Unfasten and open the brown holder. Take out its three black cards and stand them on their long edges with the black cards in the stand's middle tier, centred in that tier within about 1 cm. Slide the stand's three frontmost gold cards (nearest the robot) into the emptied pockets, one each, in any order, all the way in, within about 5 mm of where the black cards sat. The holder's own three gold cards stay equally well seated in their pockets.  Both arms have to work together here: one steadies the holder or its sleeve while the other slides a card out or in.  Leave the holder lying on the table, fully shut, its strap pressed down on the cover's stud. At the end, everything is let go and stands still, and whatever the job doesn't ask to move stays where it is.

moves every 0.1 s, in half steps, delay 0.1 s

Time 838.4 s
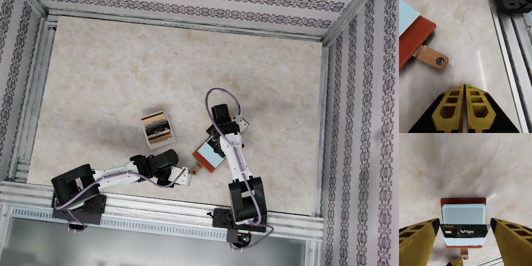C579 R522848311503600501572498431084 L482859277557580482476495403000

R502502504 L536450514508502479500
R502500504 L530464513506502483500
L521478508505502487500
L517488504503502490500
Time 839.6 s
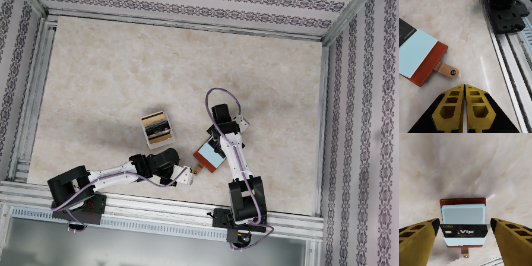C579 R523849311504600501572498431084 L487852278565575484475501403000

L498504498
L498504500
L498504500
L498504500
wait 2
R498502500502498498500 L512500517500482504500
R496506498504498498500 L528496535500468504500
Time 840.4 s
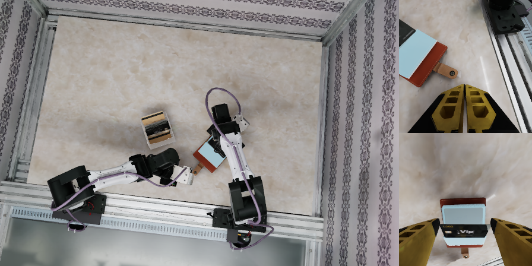C579 R523849311504600501572498431084 L487852278565575483475500403000

R496508497505496495500 L541492554501452506500
R495510493505496495500 L546498563499444508500
R497510488503496496500 L541516559497446510500
R494508485 L535530554497448512500
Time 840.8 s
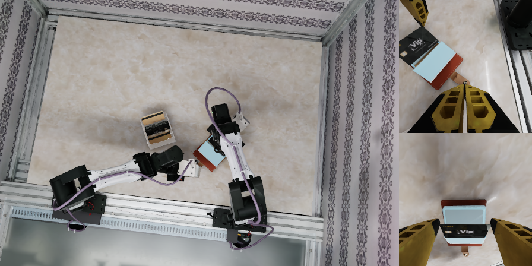C579 R523849313505600505572499431084 L494847285568573496492501400000

R494504487 L530540549497454512500
R496504484 L527540541499460512500
R498504482 L520536534499468510500
R498504482 L513536525501476508500
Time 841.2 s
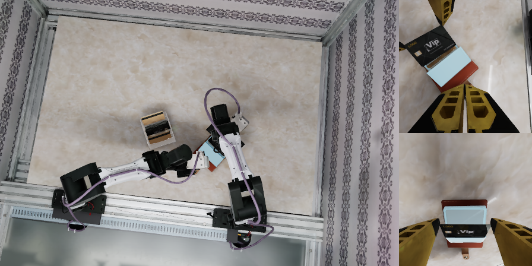C579 R523850313506600505573499431084 L500850291566575507511500401000

R496500486 L506540517501482508500
R497496494 L501536512501486508500
R500496496 L503534508503488506500
L505530507502490502500
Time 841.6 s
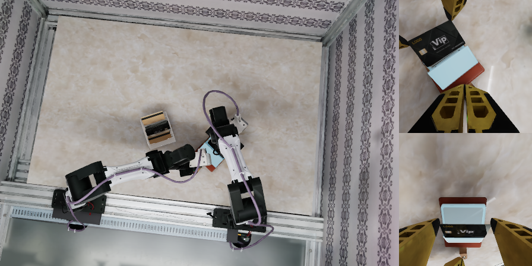C579 R522850311506600505573499432084 L500853293563577510516499401000

L507530507502492502500
L503536506502492504500
L500540504502494504500
L498538504502494504500
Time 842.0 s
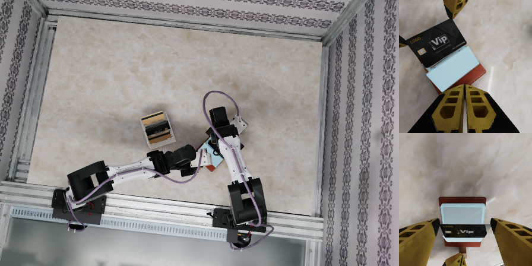C579 R523850311507600505574499432084 L501855293564576510517499401000

L498534504502494504500
L494532503503494506500
L492532503501494506500
L492532501501494508500
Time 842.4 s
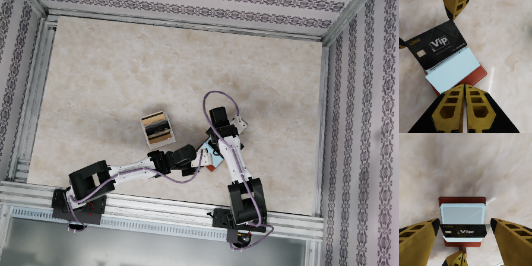C579 R523850311507600505573499432084 L502855293565575511517499401000

L490532501501494508500
L490530501501494506500
L492518501500494504500
L494510501
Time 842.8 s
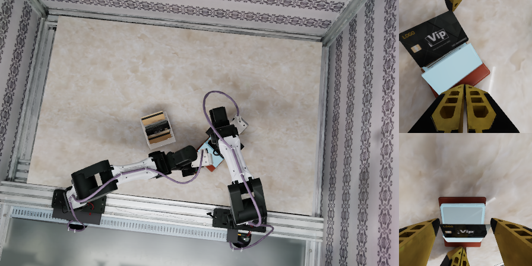C579 R523850311507600505573499432084 L502858294563577512519500402000

L494510499
L494510499
L494510497
L494508497
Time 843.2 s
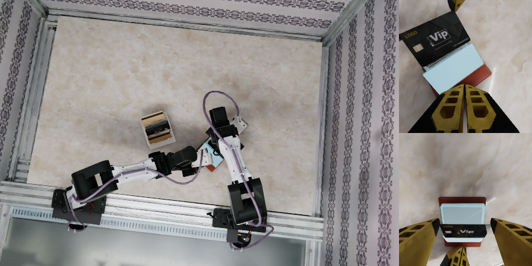C579 R523850311507600505573499432084 L502858294563576514520501402000

L494508497
L494508497
L494508497
L494508497
L494508497
L494508497
L494508499
L496506497
L494506497
L494506499
L496506498
L496506498
L496506498
R500472504 L496484498
R501444508 L498462500
R491434509506494499500 L473450497500500500500
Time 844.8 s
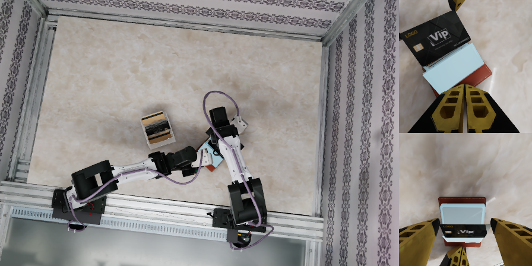C579 R523849311507600505573498432084 L502858294563576514521501402000

R481430510514486498500 L449436494501500494500
R480448500512484497500 L439432493503500490500
R474460499513478494500 L433424498504500485500
R472466503515474492500 L440422503508500479500
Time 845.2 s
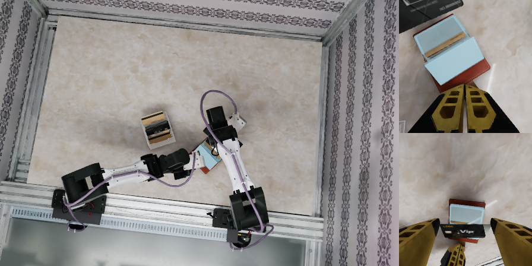C579 R520841312506599512576503435084 L492857291560579513521500402000

R468468506517472492500 L438418507507500477500
R468470506519470492500 L445406509509500471500
R469474508521470491500 L455394511512500464500
R469476510523470491500 L457394509512502462500
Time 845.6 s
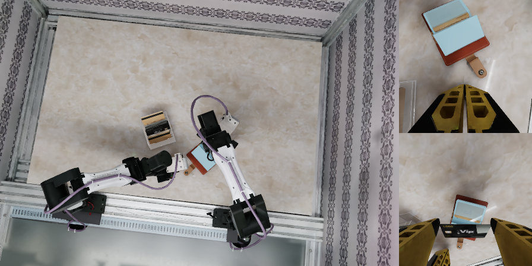C579 R515837310507598519584505445084 L476855288558580513522500403000

R466472516527470493500 L457400513512502462500
R464470518527470493500 L456404515512502462500
R464468520527470493500 L455410513512502464500
R458470523530470494500 L450422520514502464500
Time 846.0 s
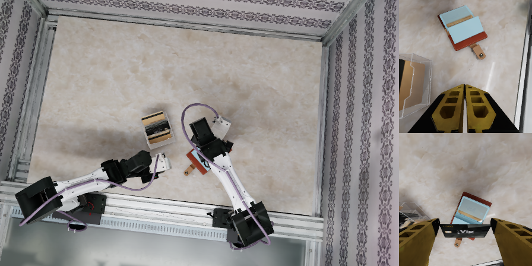C579 R510834309507596529591506458084 L463849288564575516525500403000

R455474524530470494500 L447434525514504464500
R451474524530470494500 L443444531514504464500
R441478527530470494500 L447442531516506464500
R431480530532470494500 L449438530518510462500
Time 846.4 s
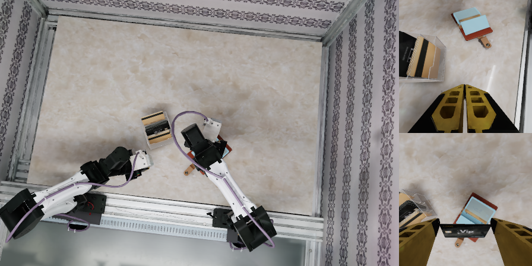C579 R503832308505592539596507473084 L449848291569570520529498404000

R427482531532472496500 L451438526520512461500
R423484533532472496500 L449444528520512463500
R421488534532472496500 L449450528520514467500
R423492533530472494500 L455452530520516469500
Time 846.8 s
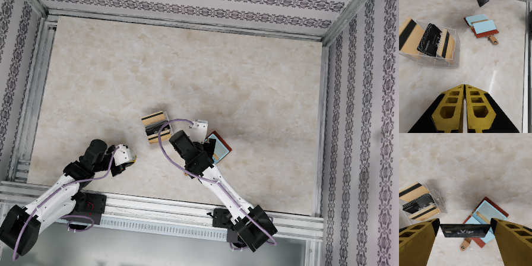C579 R493830309500587550599507488084 L436847297575562524534495406000

R421498534530472494500 L467458542523518471500
R421498534530472494500 L476466553523520475500
R419496532530474494500 L482470567523520477500
R413492533532472494500 L498450565532518478500
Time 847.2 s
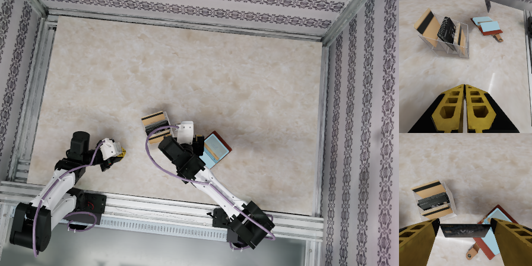C579 R483830310494581558600505503084 L427851301578559521535488407000

R413492531532472496500 L511428559542516479500
R419490530530474496500 L518424546544514481500
R439490528524480499500 L513432543536510484500
R447490527522484499500 L511436541535508486500
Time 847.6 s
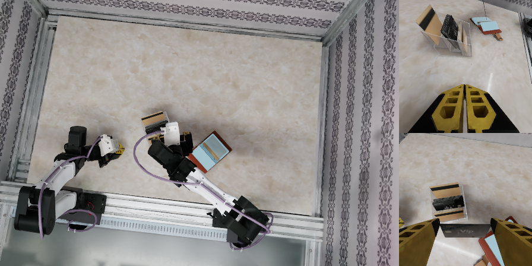C579 R473831311488575565599501517084 L426852304581555519530488405000

R451492524520486500500 L509438541533506486500
R450496522518486498500 L508446535529504488500
R454498520516486498500 L507460523519502492500
R458494519516488500500 L503478512510502497500
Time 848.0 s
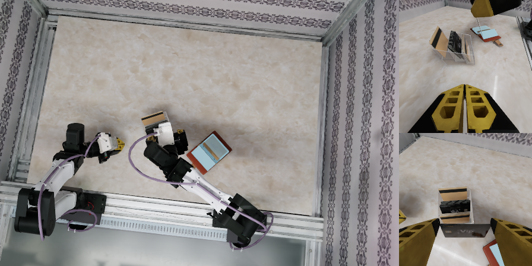C579 R468831312485571568597498524084 L427846308584549522527497404000

R458490519516488502500 L501492506
R458492519514490502500
R460496517514490500500 L498504498
R462496517512490501500 L498506496
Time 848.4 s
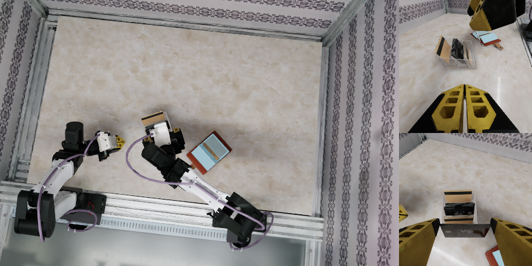C579 R465831312482569570596497528084 L428843309585547524526501404000

R468492516512492503500 L498506496
R472490517510494503500 L498506496
R474492515510496503500 L498506496
R476494515508496503500 L498504496
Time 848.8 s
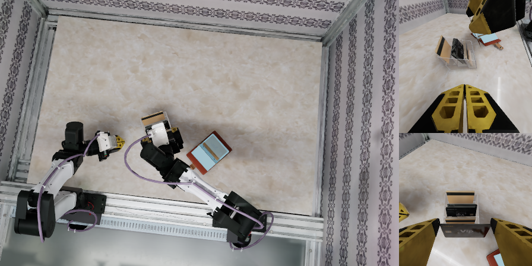C579 R463831313481568571595495530084 L428843309585547524526501404000

R476494515508496503500 L500504496
R478494515508498503500 L500504496
R479492513506498503500
R483488510507498505500
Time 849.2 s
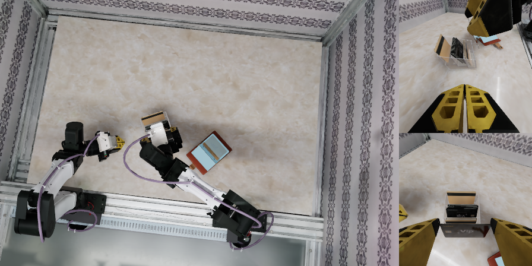C579 R462832313481567571595494531084 L428843309585547523526500404000

R487484510505500505500
R491484507505500505500
R495490505
R498496502
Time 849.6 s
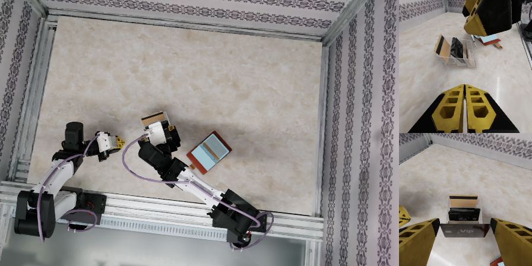C579 R461831314479565573595495531084 L428843309585547523526500404000

hold
hold
hold
R491504527502500500500
R484506548504498502500
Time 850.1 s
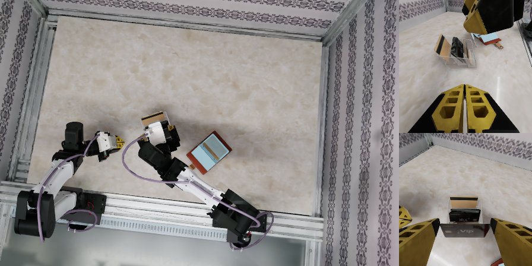C579 R460830315479565573595496531084 L427844309585547524527500404000

R482506553
R489514544
R490520533502496504500
R490528517500496504500
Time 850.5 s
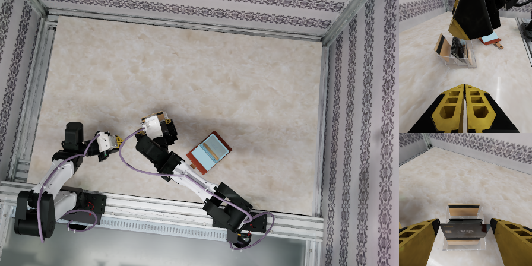C579 R458832321480563575595494531084 L427844309585547524527500404000

R495534507497496504500
R500528500494496503500
R503530496492496501500
R507538491490496499500
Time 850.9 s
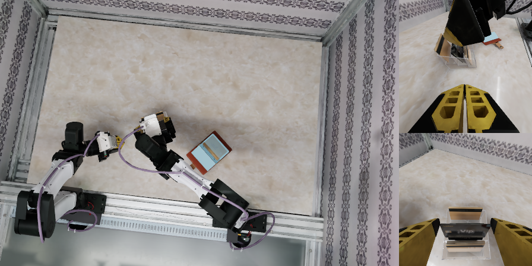C579 R456834323479561576595494531084 L427844309585547524527500404000

R509544489488496499500
R509542489488496499500
R511544489486498498500
R512548486483498496500
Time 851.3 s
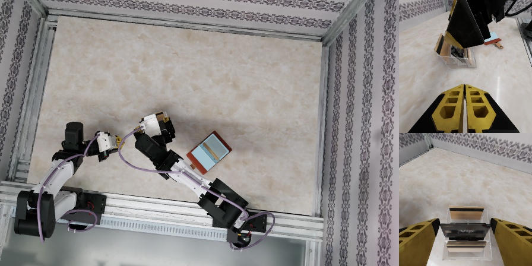C579 R456835323478562575595495532084 L427844309585547524527500404000

R514548486483498496500
R514542486486498498500
R515538488486498498500
R515536488486498498500
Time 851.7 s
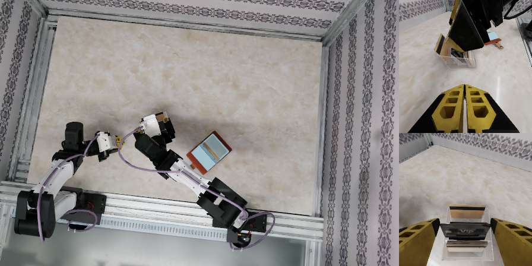C579 R455836323478563574594494533084 L427844309585547524527500404000

R515536488486498498500
R515536488486500498500
R515536488488500497500
R515530488489500495500
R511522491494500497500
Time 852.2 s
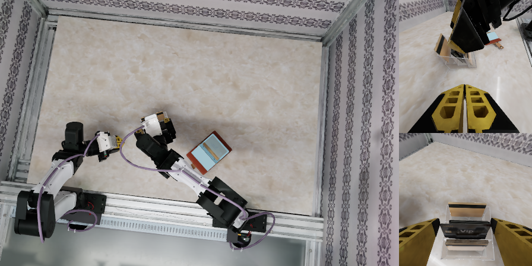C579 R456839322477566572594496533084 L427844309585547524527500404000

R505508495
R502502498
hold
hold
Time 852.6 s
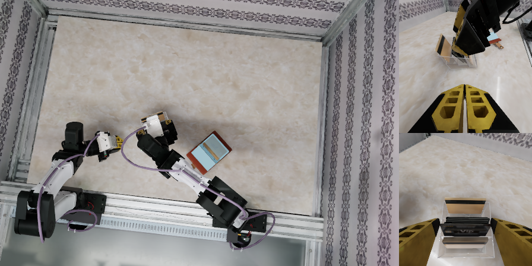C579 R457841321478568570594496533084 L427844309585547524527500404000

R502502496506500501500
R503506494512500503500
R501504494515500504500
R495488505519502508500
R496492500517500504500
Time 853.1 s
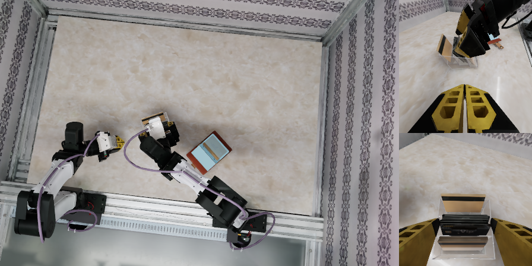C579 R459843320478566572594496533084 L427844309585547524527500404000

R496496498515500504500
R496498498514500502500
R496498498512500503500
R496498498510500501500
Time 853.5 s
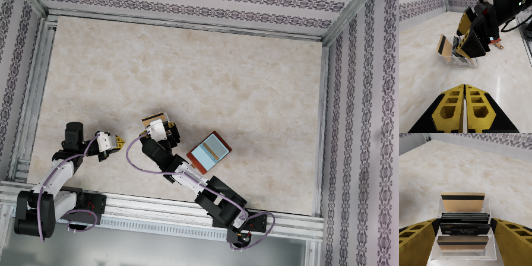C579 R459844320477563574595497532084 L427844309585547524527500404000

R494498501508500499500
R496498500506500499500
R494498501506500499500
R494498501506500499500
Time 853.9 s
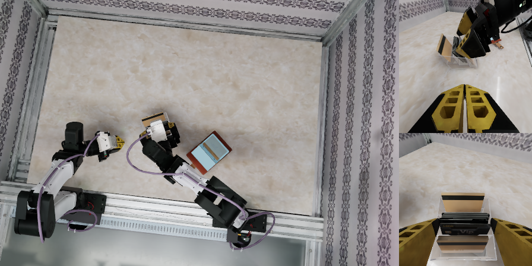C579 R459844320477561575595497532084 L427844309585547524527500404000

R496498500
R496498500
hold
hold
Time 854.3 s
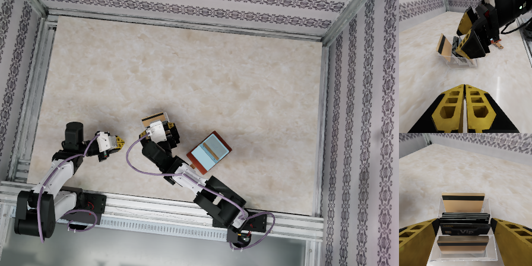C579 R459844320477560577595496532084 L427844309585547524527500404000

hold
hold
R498500502492498497500
R497500506481498494500
R497500506481498494500
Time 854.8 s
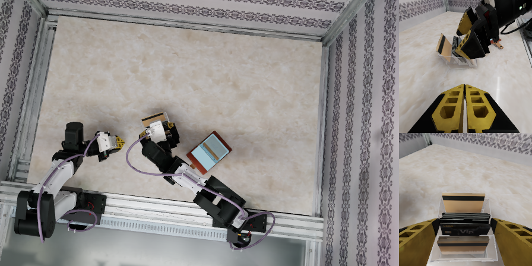C579 R459844320477560577595495532084 L427844309585548524527500404000

R496500502483498496500
R502500502490500497500
R504500502492502499500
R504498502492502499500
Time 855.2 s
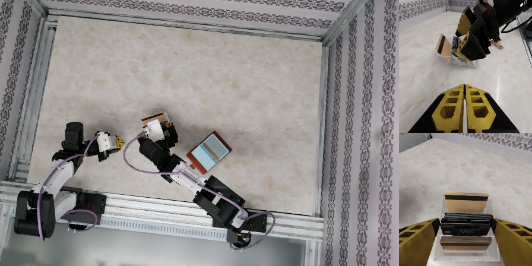C579 R457844320477563574594495533084 L427844309585548524527500404000

R504498502492502499500
R504498502492500499500
R504498502
hold
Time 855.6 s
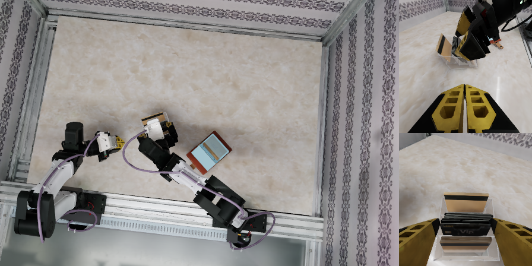C579 R457844320478566572594495533084 L427844309585548524527500404000

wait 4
R504498500
hold
hold
hold
R502498500500500500514
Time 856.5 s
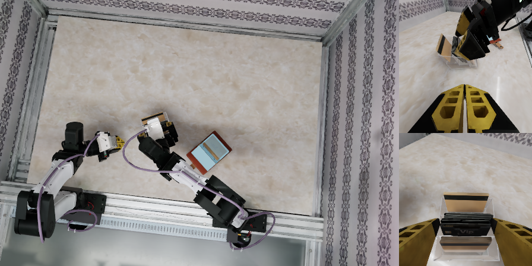C579 R457844320478567571594495534084 L427844309585548524527500404000

R502498500500502500509
R500498500502500500506
R496494500
R496494500
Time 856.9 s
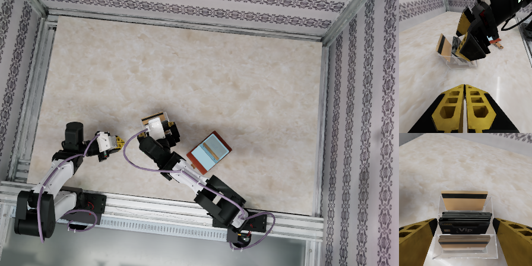C579 R458845320479568570594496533092 L427844309585548524527500404000

R496494500
R496494500
R496494502
R496494502
R496494502
R498494502
R498496504
R498496504
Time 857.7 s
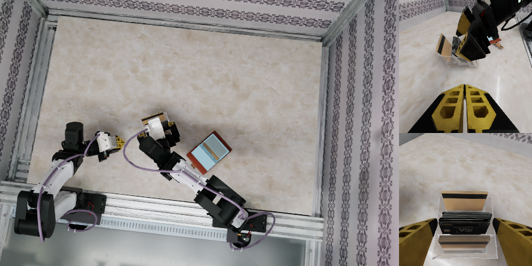C579 R458845320479568570594495533092 L427844309585548524527500404000

R498496502
R500496502
R500496504
R500496504
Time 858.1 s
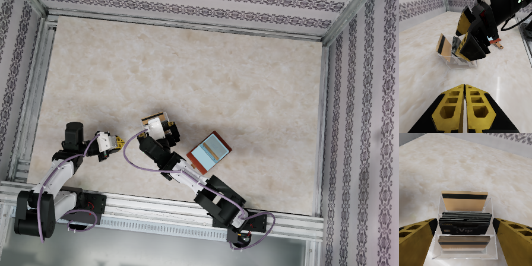C579 R458845320478567571594495534092 L427844309585548524527500404000

hold
hold
hold
R500486500
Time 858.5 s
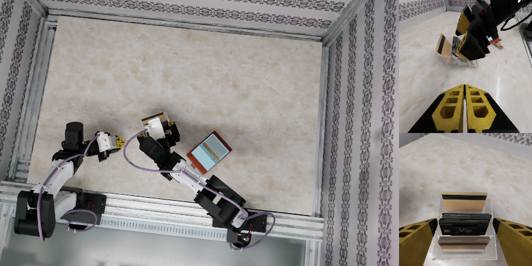C579 R458845320478567571594495533092 L427844309585548524527500404000

R500476498498500500500
R495470513494502501500
R491470525490502499500
R483472530488502499500
R490488521488500499500
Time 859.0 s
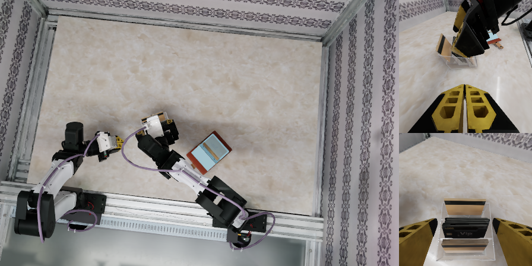C579 R457839323478566572595496532092 L427844309585548524527500404000

R495512511481498496500
R497530504479496492500
R491526509479498494500
R487526510479498496500
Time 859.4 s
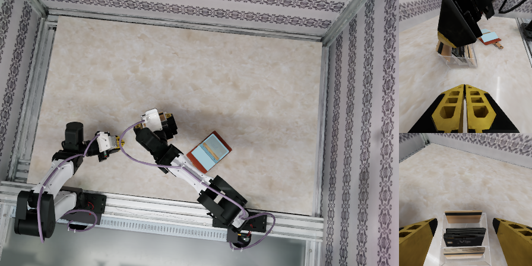C579 R456835326479566572595497531092 L427844309585548524527500404000

R489528507479496496500
R491528507479498496500
R493530505481498496500
R492530501481498496500
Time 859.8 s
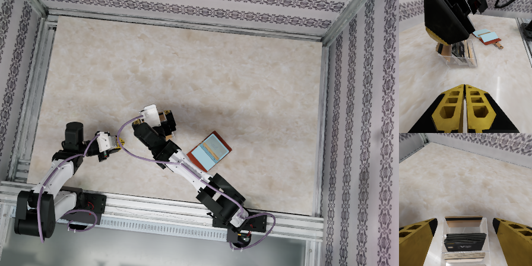C579 R455834329480568570595497530092 L427844309585548524527500404000

R493532495484498498500
R493534495484498498500
R493532495486498498500
R493532495486498498500
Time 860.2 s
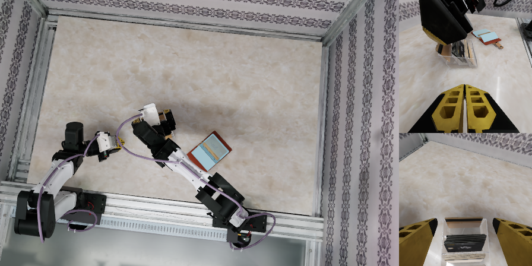C579 R455834329480569569595497531092 L427844309585548524527500404000

R495526495488498499500
R500516496492498499500
R500504498
hold
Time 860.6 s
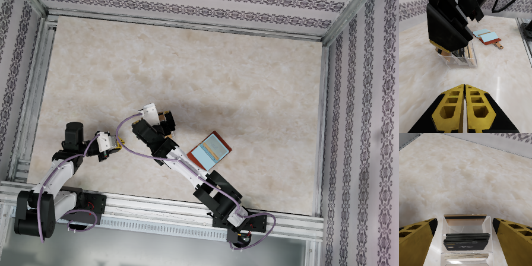C579 R455838329480573565595498532092 L427844309585548524527500404000

hold
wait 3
R497504508
R497508512498500500500
R496510517
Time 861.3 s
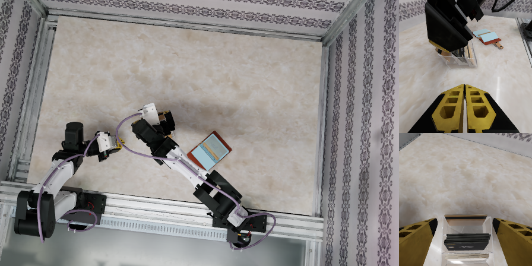C579 R454838329480574565595498532092 L427844309585548524527500404000

R498508516
R498508514
R497506510
R495504511
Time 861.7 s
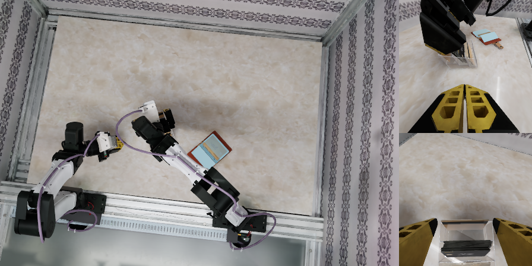C579 R454840331480575564595498531092 L427844309585548524527500404000

R495502511
R493498509
R495496507
R495494507
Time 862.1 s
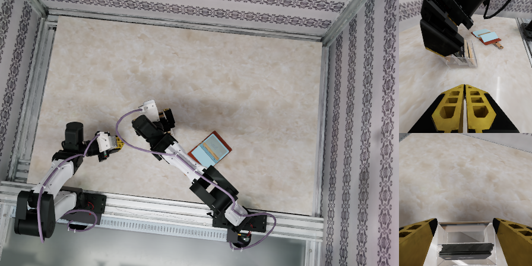C579 R454841332481575563595498531092 L427844309585548524527500404000

R495494507
R497494506
R497496504
R497496504
R497496504
R497496504
R498498502
hold
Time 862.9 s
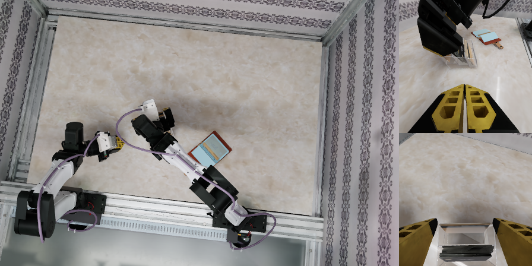C579 R454841333480574564595499531092 L427844309585547524527500404000

hold
hold
hold
hold
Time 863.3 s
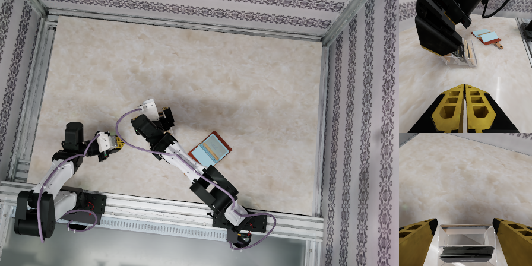C579 R453841333480574564595499532092 L427844309585547524527500404000

R502504498
R502504496
R502504496
R502504496
R502504496
R502504496
R502504496
R502504496
R502504498
R502504498
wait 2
R500500498498500498495
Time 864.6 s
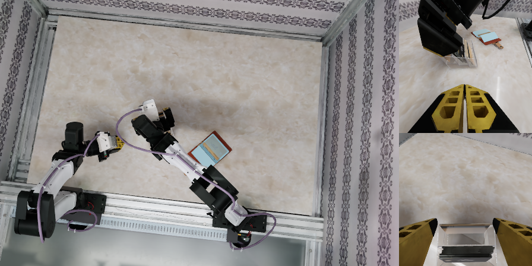C579 R454841333480574564595499532092 L427844309585547524527500404000

R500500500498500500495
R500500500498500500490
R500500500500500500490
R500500500500500498490
